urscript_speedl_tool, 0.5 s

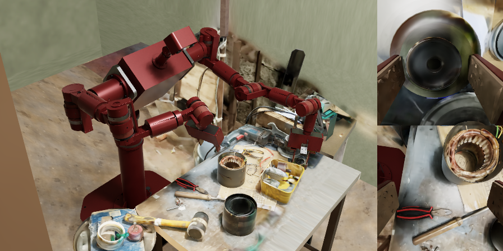R 86 1073 1427, 24 91 35, 83 -1 -56, 73. L 506 1249 1553, -8 99 -6, -98 -7 21, 52. Base. Camera 1283, 0 56 83, 100 0 0

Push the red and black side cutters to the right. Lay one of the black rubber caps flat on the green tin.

speedl(in_tool([0.000, 0.000, 0.000, 0.00, 0.00, 0.00]), a=5) # right
rq_move(2) # right
speedl(in_tool([0.002, 0.012, -0.046, 0.01, 0.02, -0.03]), a=5) # left
rq_move(80) # left
set_base([0.000, 0.000, 0.000])
